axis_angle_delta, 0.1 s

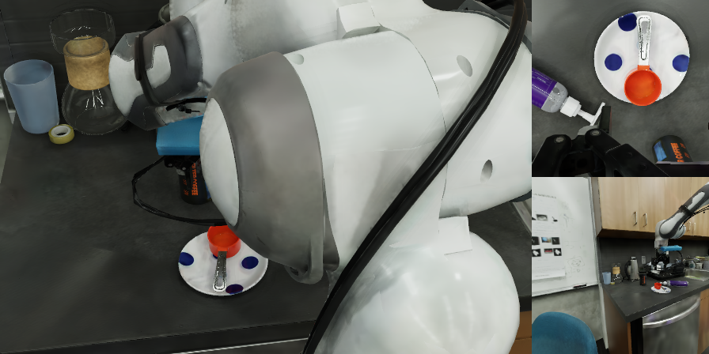R 455 78 168, 5 -1 -100, 16 99 0, 80. Camera -303 104 831, 75 -9 -65, -12 -99 0

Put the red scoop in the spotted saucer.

position: 0.1 0.0 0.0; gripper: 8.0
